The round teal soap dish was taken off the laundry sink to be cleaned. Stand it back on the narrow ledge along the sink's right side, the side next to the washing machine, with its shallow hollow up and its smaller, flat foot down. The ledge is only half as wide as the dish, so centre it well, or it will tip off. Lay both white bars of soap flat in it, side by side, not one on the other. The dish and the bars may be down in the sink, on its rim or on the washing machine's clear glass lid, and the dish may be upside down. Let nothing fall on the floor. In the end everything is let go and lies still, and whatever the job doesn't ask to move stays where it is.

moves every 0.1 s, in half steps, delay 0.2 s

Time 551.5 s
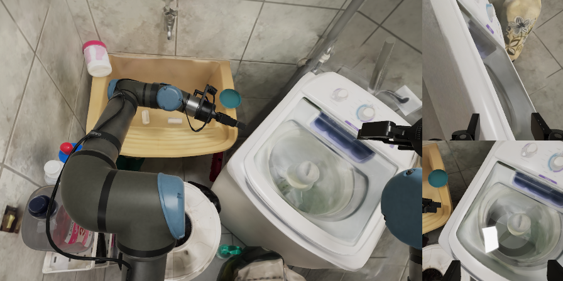C564 R607606306508591540598500480088 L562694358596513474495418443057

L500500500498500501500
L498502499498504507500
L489506497495510518500
L481514499494514529500
L472520504492512538500
L465526514494510545500
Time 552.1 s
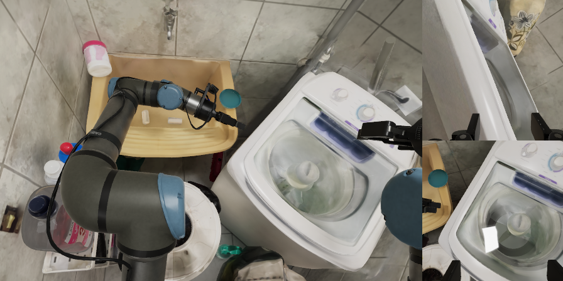C564 R607606306508591540598500480088 L560695357593521469500416445057

L457530525494504552500
L451526541497498555500
L447528548499490554500
L447520555502486549500
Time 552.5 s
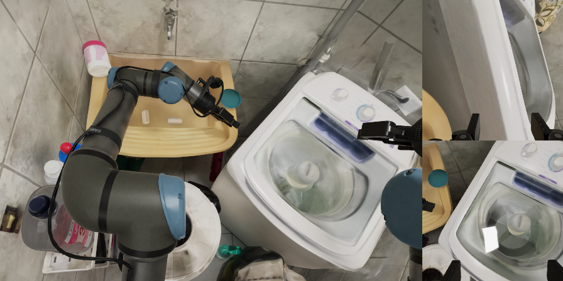C564 R607606306508591540598500480088 L553700361581546465524418448057

L453516553504484543500
L461506546503486534500
L475502530504490522500
L487500514501496510500
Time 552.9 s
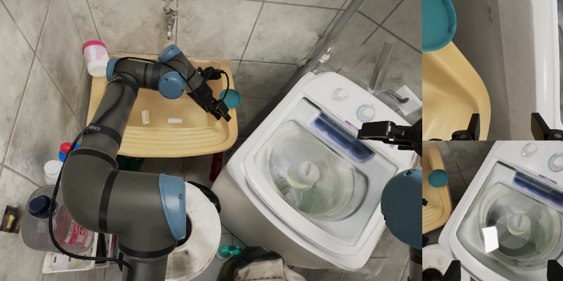C564 R607606306508591540598500480088 L545703370569566471548428450057

L497502503
hold
hold
L500504500
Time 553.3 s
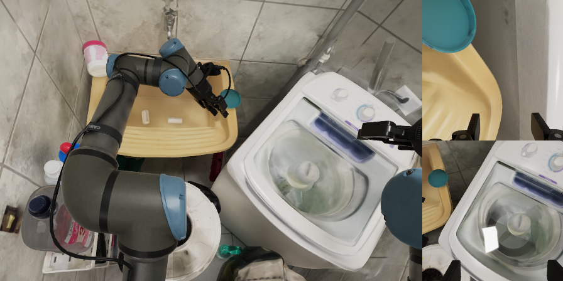C564 R607606306508591540598500480088 L543702373565571474555432451057

L500504500
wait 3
L495514504501498504500
L478550517500494515500
L453600534502486529500
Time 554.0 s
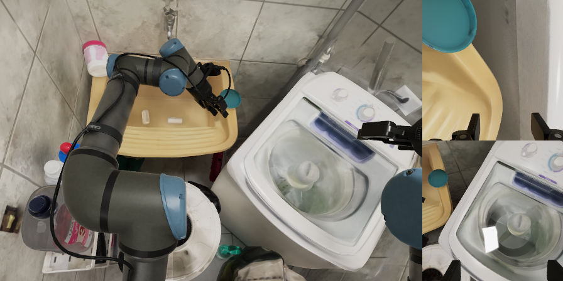C564 R607606306508591540598500480088 L543703373565572474555432451057

L426644554502476545500
L404668571507466554500
L388680582511456559500
L379676586517448560500
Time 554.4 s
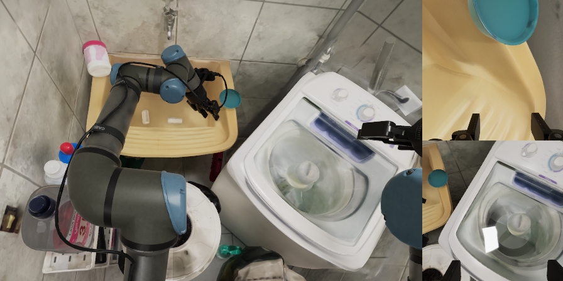C564 R607606306508591540598500480088 L531726382548586483575449458057

L374660585520444557500
L379636578522444550500
L393606563524450541500
L414576547521458529500
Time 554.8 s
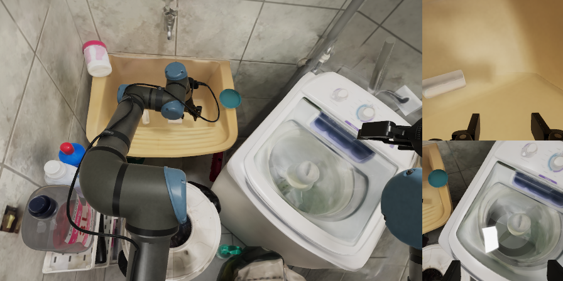C564 R607606306508591540598500480088 L509755397516599505597485484057

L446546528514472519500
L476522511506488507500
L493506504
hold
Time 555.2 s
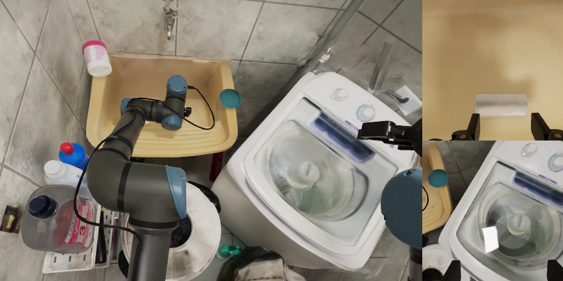C564 R607606306508591540598500480088 L497765404500599517600500503057

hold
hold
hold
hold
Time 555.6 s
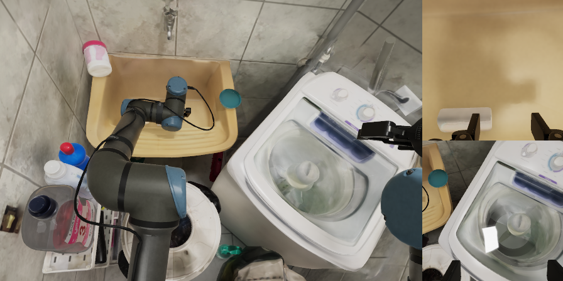C564 R607606306508591540598500480088 L497766403500599517600500502057

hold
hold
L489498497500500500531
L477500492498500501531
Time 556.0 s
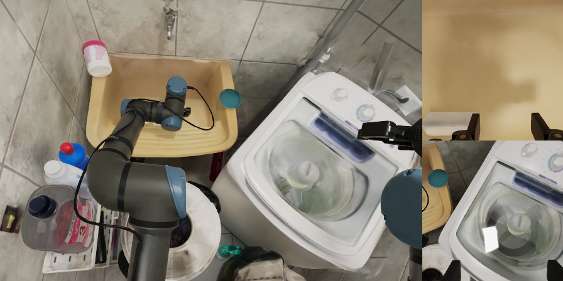C564 R607606306508591540598500480088 L497766404500599517600499502057

L468502490498500501529
L468502490498500501516
L475502493
L475500493
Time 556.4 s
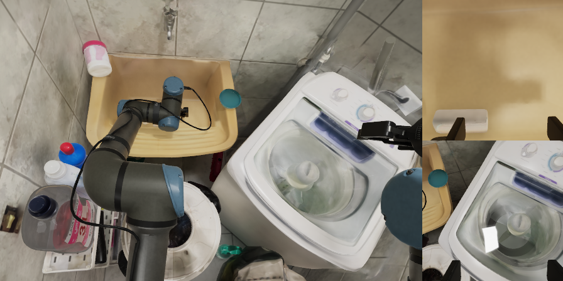C564 R607606306508591540598500480088 L493766402500599516600500503088

L473502493
L468502490498500501500
L469502492
L475500493
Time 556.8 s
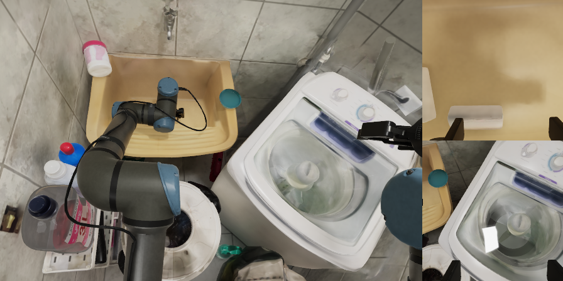C564 R607606306508591540598500480088 L488766401500599516600500503088

L477506494
L482510495498500499500
L482514497
L484516494
